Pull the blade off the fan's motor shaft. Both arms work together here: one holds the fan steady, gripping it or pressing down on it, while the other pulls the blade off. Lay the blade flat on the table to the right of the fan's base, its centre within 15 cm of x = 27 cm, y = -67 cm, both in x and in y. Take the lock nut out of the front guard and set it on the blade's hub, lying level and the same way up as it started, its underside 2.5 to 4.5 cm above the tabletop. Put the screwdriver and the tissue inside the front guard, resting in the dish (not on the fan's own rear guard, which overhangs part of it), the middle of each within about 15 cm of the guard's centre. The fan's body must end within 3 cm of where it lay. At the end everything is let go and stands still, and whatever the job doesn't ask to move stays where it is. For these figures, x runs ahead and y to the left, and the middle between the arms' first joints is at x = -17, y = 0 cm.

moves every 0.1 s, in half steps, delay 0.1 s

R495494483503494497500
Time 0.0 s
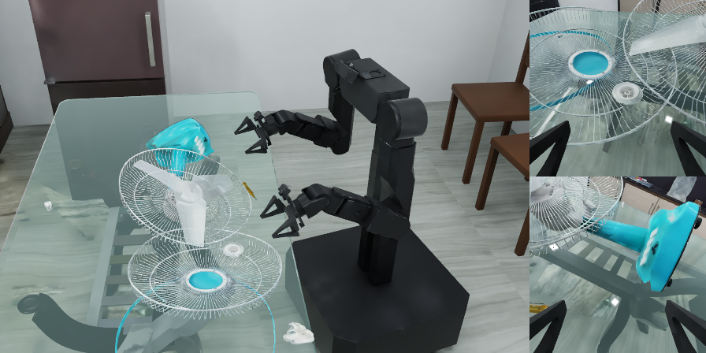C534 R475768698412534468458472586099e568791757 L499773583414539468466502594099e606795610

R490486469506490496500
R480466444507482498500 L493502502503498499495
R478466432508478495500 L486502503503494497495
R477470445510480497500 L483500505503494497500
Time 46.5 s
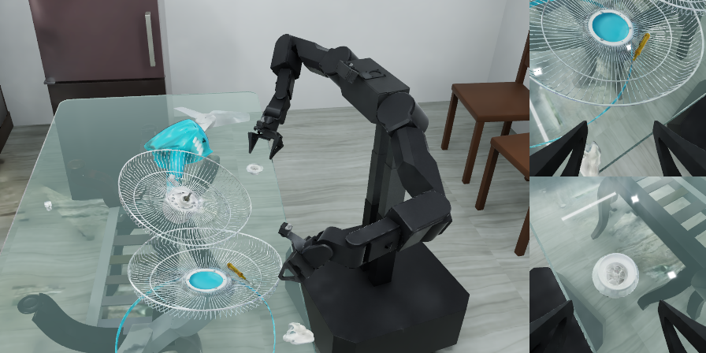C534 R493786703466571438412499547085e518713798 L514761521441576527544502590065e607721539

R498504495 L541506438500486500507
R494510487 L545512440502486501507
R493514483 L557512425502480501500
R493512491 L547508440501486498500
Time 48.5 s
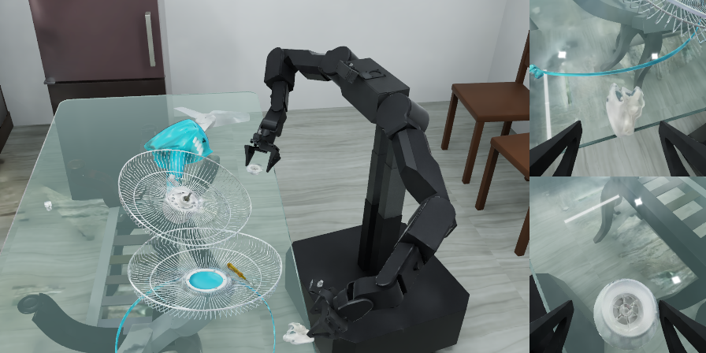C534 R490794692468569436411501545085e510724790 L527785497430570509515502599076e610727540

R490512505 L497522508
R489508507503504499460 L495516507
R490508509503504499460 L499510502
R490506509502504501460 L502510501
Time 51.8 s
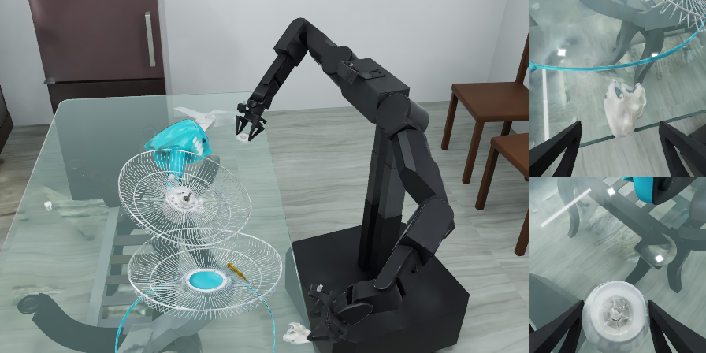C534 R475784736457573448424502565062e532697806 L526788498430570510514500599076e609729541

R459470555497510508490 L487510506
R452470579501514509490 L482514508
R459472562501512509490 L487510506
R461472556499510508490 L490508503
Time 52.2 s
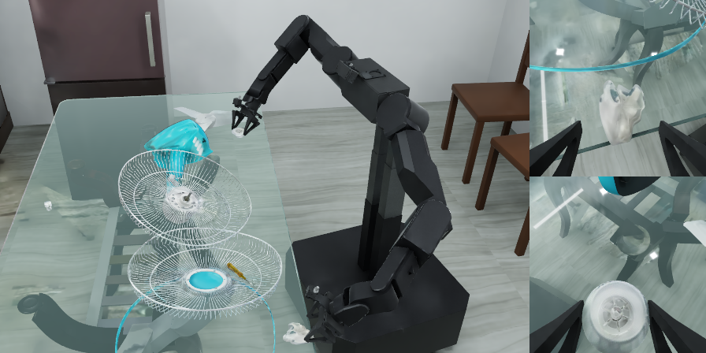C534 R470784747454574450428502569062e535695807 L524791500430571511515500599076e608730541

R460470558495508507490 L487506502
R451470578499514508490 L484510503
R455470565501512509490 L486506503
R461470556499510508490 L489506502
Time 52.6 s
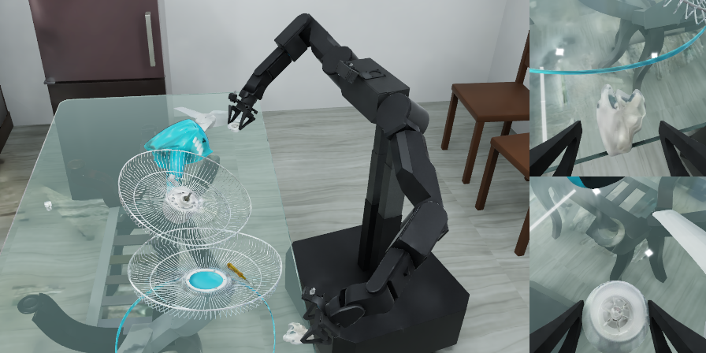C534 R465784758452574452431502572062e536694807 L522793501430571511515500599076e606732541

R457470559497510508490 L487504500
R451470576499512508490 L482506502
R457470559500510511490 L486506503
R459470555501512509490 L489506500
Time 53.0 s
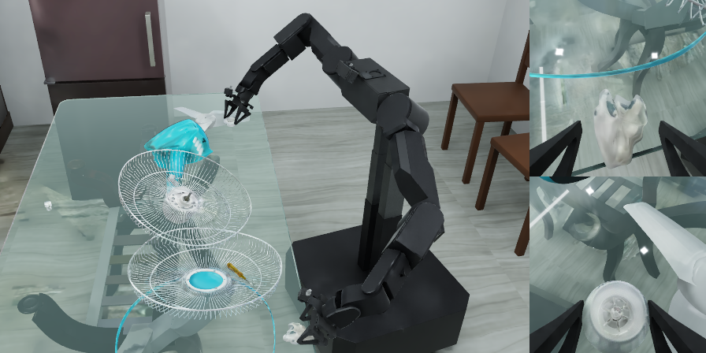C534 R460784769449574455435501576062e536694807 L519794501430571511515500599076e604732541

R460470558497510508490 L492506499
R451470572497514508490 L490506498
R459472555499512508490 L491504501
R462474541499508508490 L492504499
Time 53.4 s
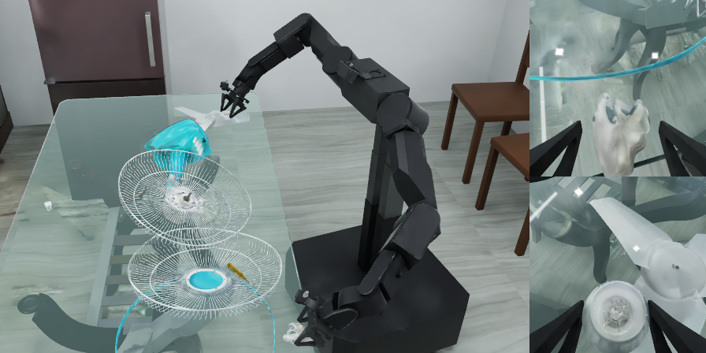C534 R455782783446574460441501581062e536694807 L518796501430571510515500599076e602733542

R462478533495506507490 L494504500
R459476538497508509490 L494504500
R462476533497506508490 L493504502
R467474522497504508490 L496502501
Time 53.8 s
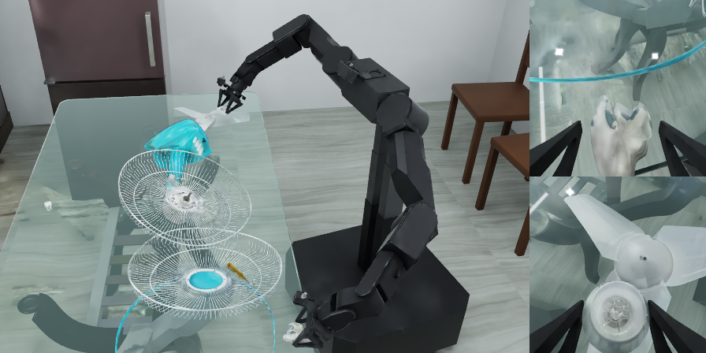C534 R452782791445574462444500583062e535695807 L517797501430571510514500599076e600734542

R470476506497504509490
R477478500495502507490 L498502499
R478478501494502506490 L496502501
R475478506495502507490 L496504501
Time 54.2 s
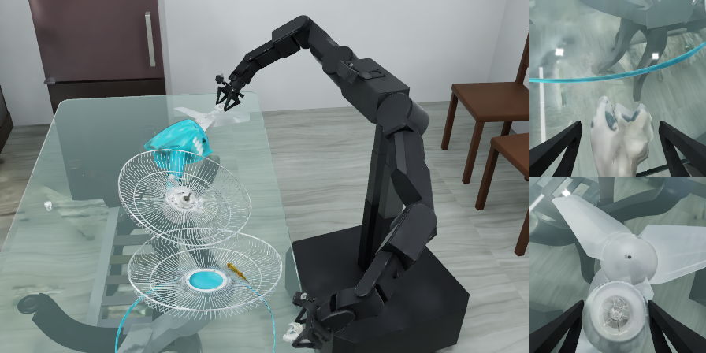C534 R450782794444574463445500584062e534696806 L517798501430571510514500599076e600734542

R477478504497502508490 L495504502
R476478502497502508490 L495506502
R477478500495500507490 L495508502
R477478498495500507490 L496508505
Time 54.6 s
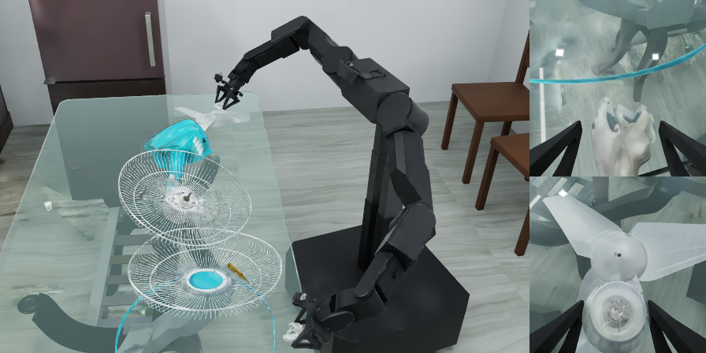C534 R449782796443574464446500584062e533697806 L517798501430570510514500599076e599734542

R479478494495502507490 L498508506501500498460
R481476489495500507490 L496506505500500500460
R482478485495498507490 L496504505500502500460
R483478488495498507490 L496500505500502500460
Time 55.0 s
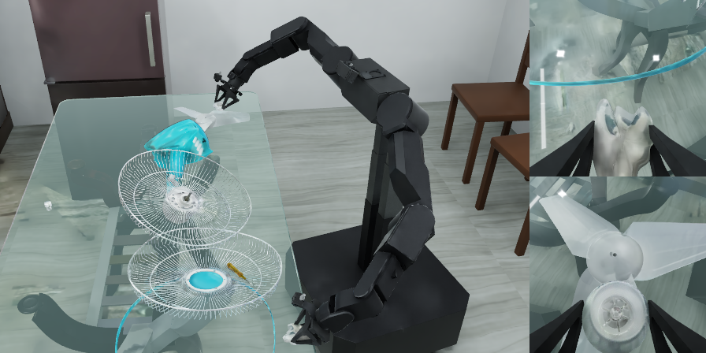C534 R448782797443574464447500585062e533697806 L516798501429570510514500599048e599734542

R484478486495500507490 L501506503501500498460
R483478488495500507490 L499504504501502498460
R490484486496498505490 L499504504
R495492492 L501506503
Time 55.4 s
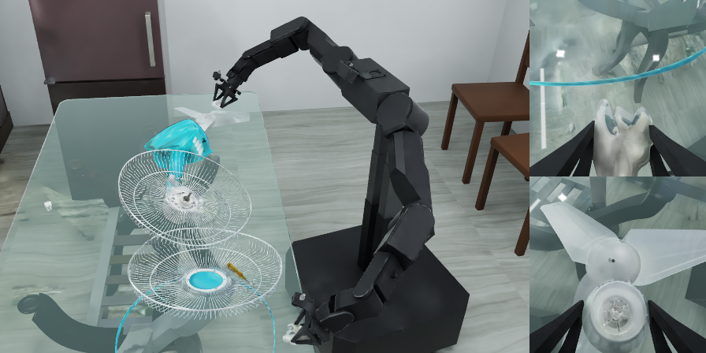C534 R447780797441572464447500585062e533697806 L516798501429570510514500599048e599734542

R498496495 L499504504
R498496495 L497502503
R499498496
hold
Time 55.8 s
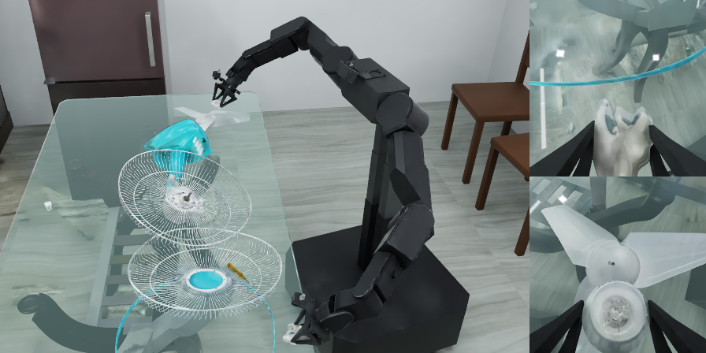C534 R446779797441572464447500585062e533697806 L516798501429570510514500599048e598734542

L499504502
L499504502
L499504502
L499504502
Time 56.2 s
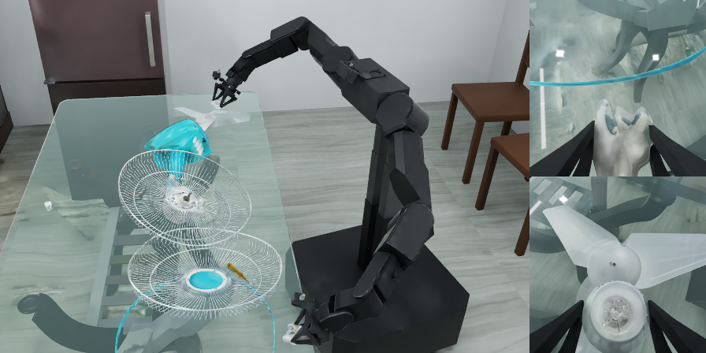C534 R446779796441572463447500585062e533697806 L516798501429570510514500599047e598734542

L499504504
L496484505
L494460506
L490432505
L488410498494500506490
L497420484491498507490
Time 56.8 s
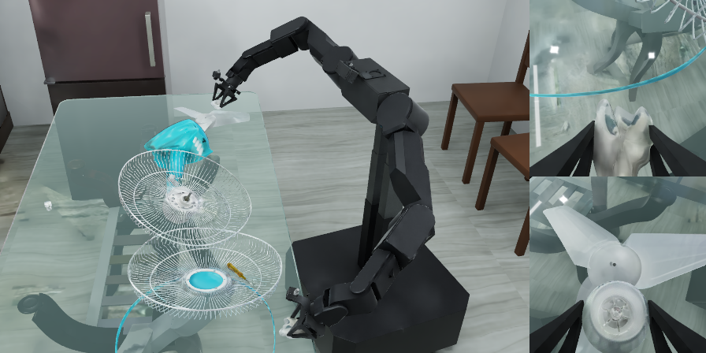C534 R446779796441572463447500585062e533697806 L512790504431571511514499599047e600733542

L500422489492500505490
L493418495494498504490
L488400498491500507490
L497422490494500506490
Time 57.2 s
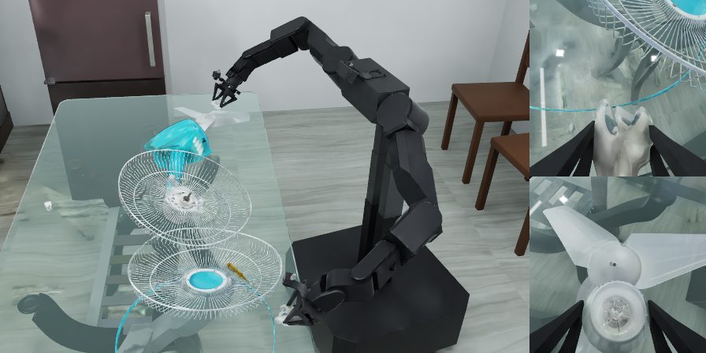C534 R446779796441572463447500585062e533697806 L510780505431571509513500599047e603731541

L491426497494500506490
L480420501494498504490
L469398510491502507490
L478414501492500510490
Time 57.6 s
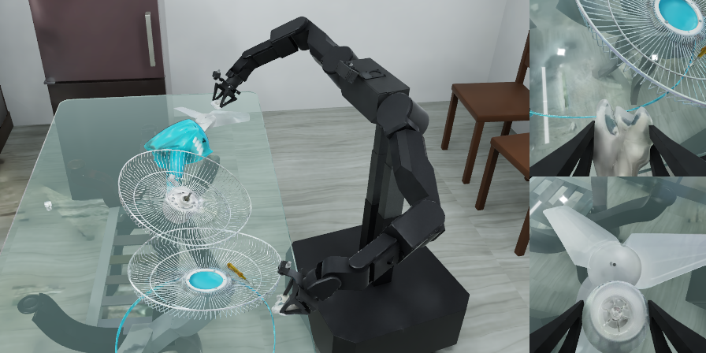C534 R446779796441572463447500585062e533697806 L505770508431572508513502599047e604729540

L475434510492500510490
L466444517492498505490
L449440535492502505490e482512502
L459448530495504509490e484512503
